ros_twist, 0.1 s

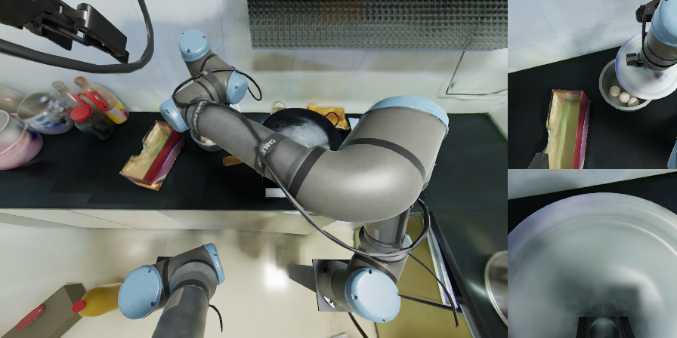R 633 168 236, 30 1 -95, -14 -99 -5, 22. L 390 276 599, 53 8 -84, -14 -97 -18, 87. Camera 79 7 773, 46 1 -89, 1 -100 0

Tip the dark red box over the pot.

right_twist: {linear: {x: 0.042, y: 0.126, z: -0.153}, angular: {x: -0.03, y: 0.55, z: -0.07}}
right_gripper: {position: 0.000}
left_twist: {linear: {x: 0.000, y: 0.000, z: 0.000}, angular: {x: 0.00, y: 0.00, z: 0.00}}
left_gripper: {position: 0.087}
